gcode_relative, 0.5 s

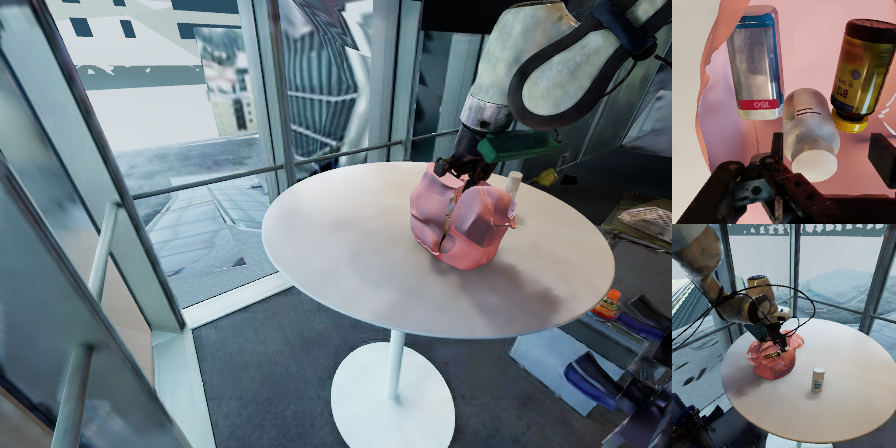R 620 47 114, 23 -5 -97, 27 96 1, 66. Camera 270 570 382, 74 -44 -51, -52 -85 -4

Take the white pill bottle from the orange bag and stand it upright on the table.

G91 G1 X0.6 Y-0.4 Z0.0 A0.0 B0.0 C0.0 S65.2
